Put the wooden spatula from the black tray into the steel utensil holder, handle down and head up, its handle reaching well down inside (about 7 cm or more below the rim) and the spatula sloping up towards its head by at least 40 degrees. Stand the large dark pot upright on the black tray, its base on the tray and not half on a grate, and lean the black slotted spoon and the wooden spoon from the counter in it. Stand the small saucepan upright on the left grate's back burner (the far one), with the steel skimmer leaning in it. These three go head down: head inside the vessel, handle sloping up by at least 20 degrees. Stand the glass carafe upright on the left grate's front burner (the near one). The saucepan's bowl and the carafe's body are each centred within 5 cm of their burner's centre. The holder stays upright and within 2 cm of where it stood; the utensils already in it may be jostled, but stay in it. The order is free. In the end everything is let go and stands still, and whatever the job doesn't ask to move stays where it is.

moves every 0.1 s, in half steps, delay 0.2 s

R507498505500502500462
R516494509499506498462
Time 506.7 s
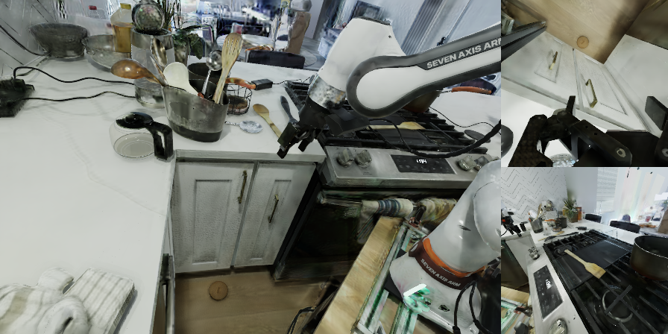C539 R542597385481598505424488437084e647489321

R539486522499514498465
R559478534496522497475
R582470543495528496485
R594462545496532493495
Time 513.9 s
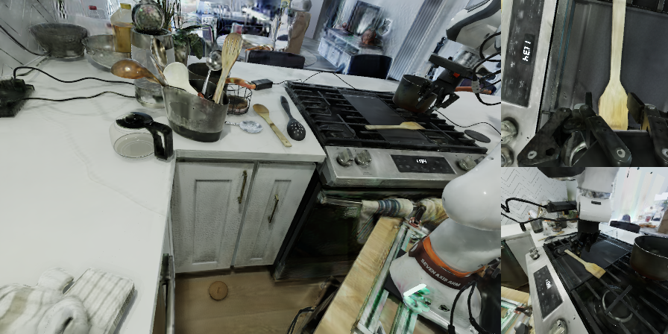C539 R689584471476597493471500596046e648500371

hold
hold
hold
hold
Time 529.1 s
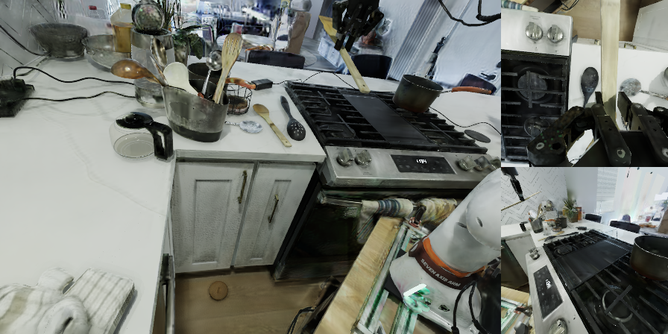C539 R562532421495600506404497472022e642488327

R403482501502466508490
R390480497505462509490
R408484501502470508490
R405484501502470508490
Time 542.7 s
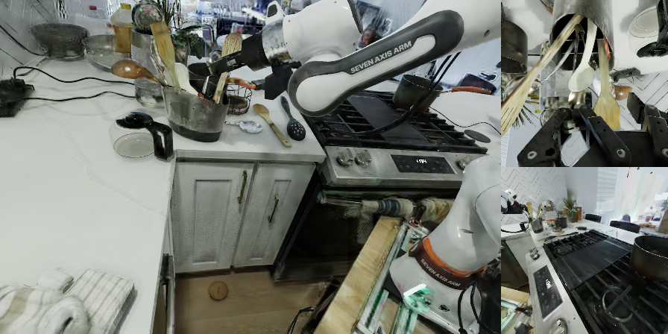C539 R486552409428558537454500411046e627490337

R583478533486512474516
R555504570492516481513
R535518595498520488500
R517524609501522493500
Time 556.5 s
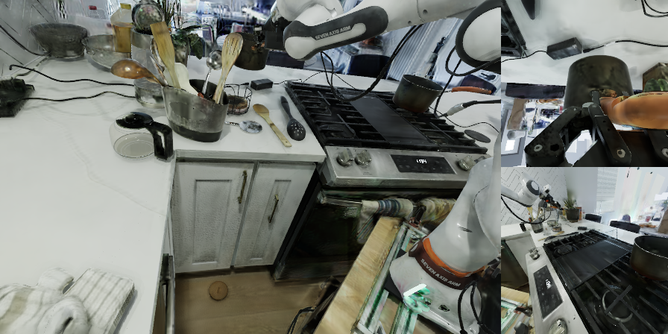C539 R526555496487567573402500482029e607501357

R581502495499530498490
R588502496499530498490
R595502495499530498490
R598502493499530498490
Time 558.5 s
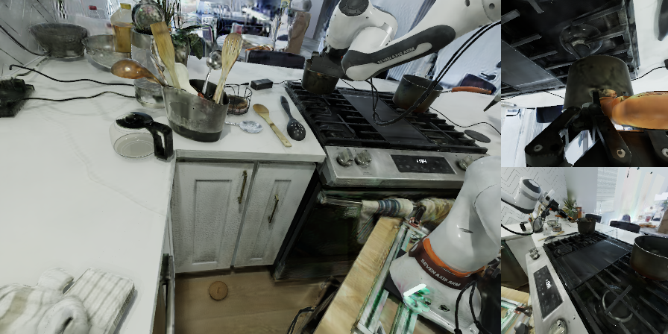C539 R591570494522568570404501529029e628492350

R534512505
R526508507
R521502509
R516502509
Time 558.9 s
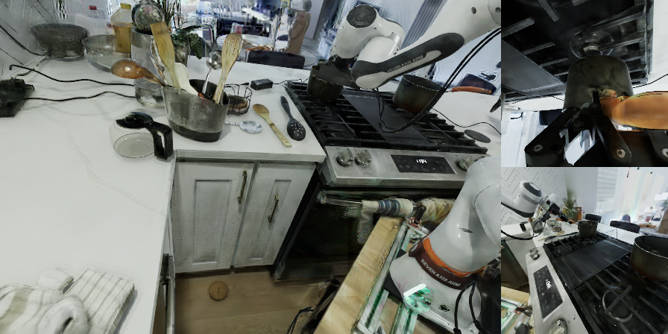C539 R595575493522568570404500530029e630491350

R514506509
R514512509
R513516507
R513520507
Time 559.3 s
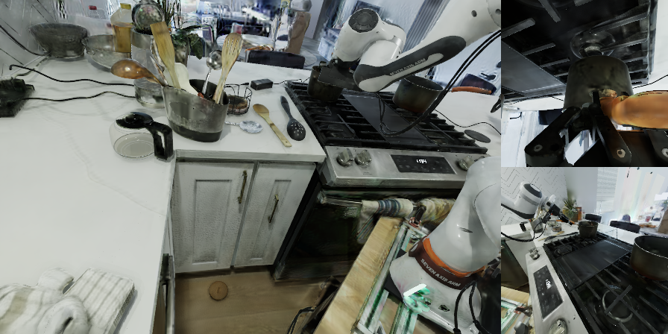C539 R596575494521568571404499529029e630491350

R511522508
R511520508
R512518510
R513514511
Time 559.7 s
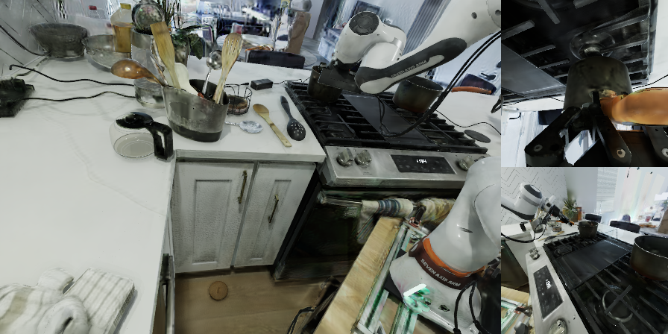C539 R596577493520567571404499529029e631491350

R511512512
R511510512
R511510512500504496490
R511510512
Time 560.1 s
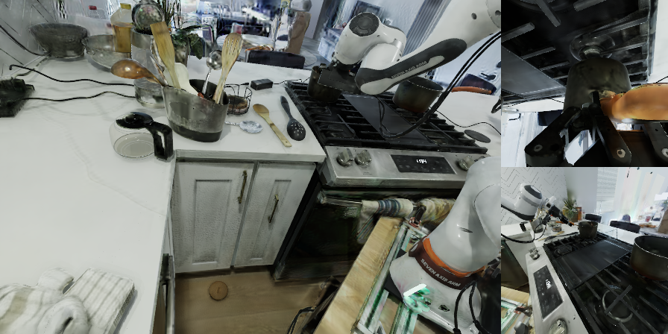C539 R596577493520568571404499529029e630491350

R508506511
R507502512
R505500509
R501500506
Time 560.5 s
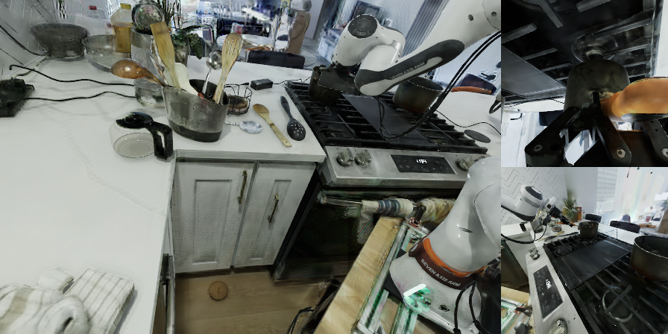C539 R598578494522567571405500530029e629492351

hold
hold
R496500497
R496500497
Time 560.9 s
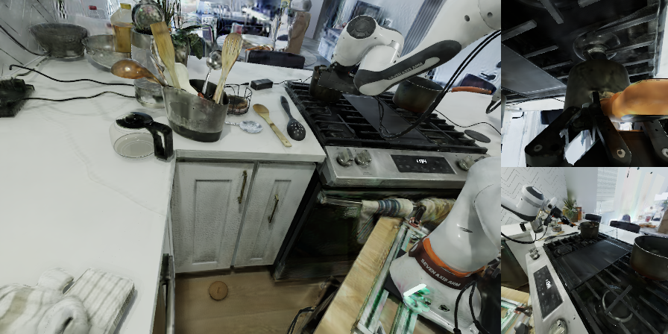C539 R598578495523567571405500530029e628492351

R496500497
R496500497
R496500497
R496500497
R496500497
R496500497
R498500496
R498500496
R498500496
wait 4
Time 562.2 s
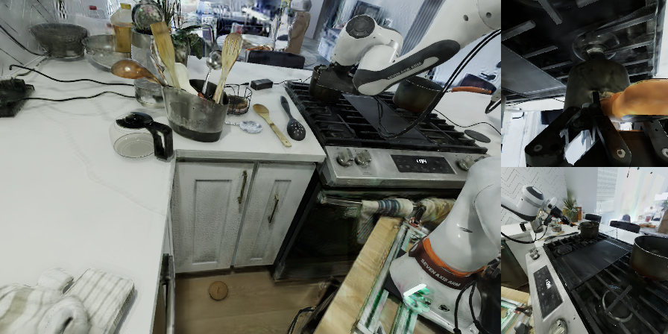C539 R597578495523567571405500531029e628492351

R501500497500500500532
R501500497500500500532
R501500497500500500532
R504500498500500500523
R506500499500500500514
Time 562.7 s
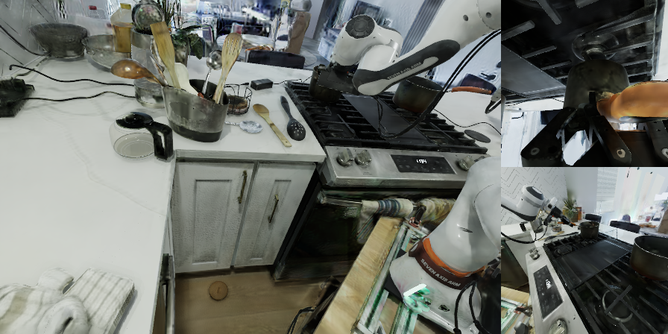C539 R597578495523567571405500530047e628492351

R506500499
R506500499
R506500499
R506500499
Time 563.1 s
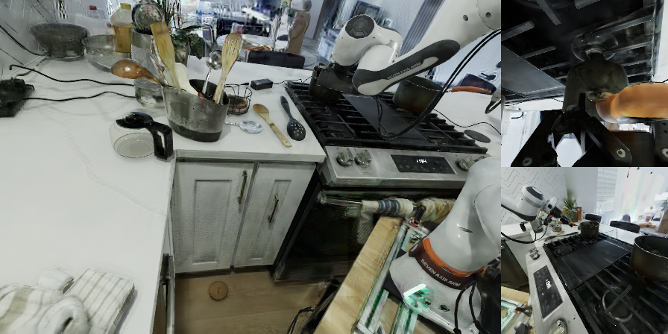C539 R597578495523567571405500530061e628492351

R504498500
hold
hold
hold
R498492496
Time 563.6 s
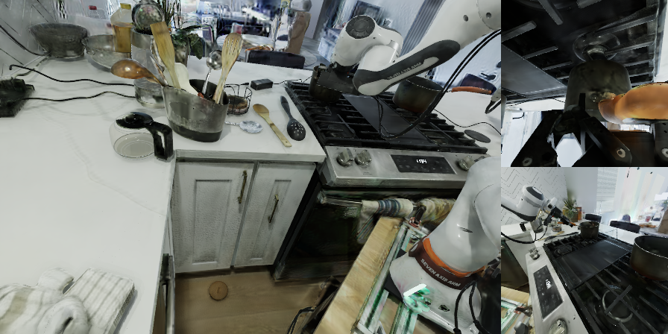C539 R598578495523567570405500531061e629492351

R497484495
R497466490
R495452487
R500428482
R500410479
R517396484
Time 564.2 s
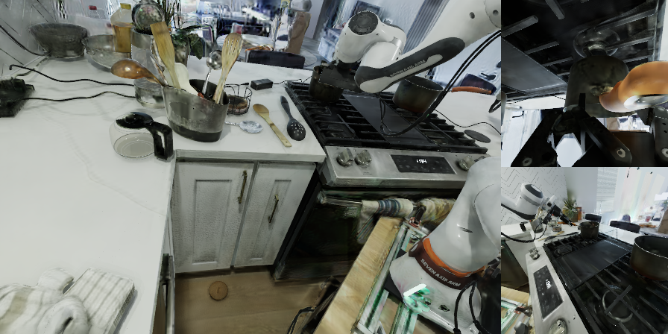C539 R598572494523567571405501530061e633491349

R529390491
R550406501496498502490
R563424507494496501490
R563444512494494501492
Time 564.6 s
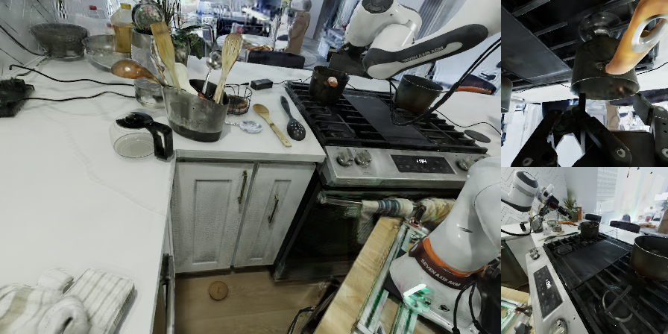C539 R604558493522567571404500529054e641490345

R573464518492492502500
R576476523491490500500
R577480529492488502500
R580484535492484502500
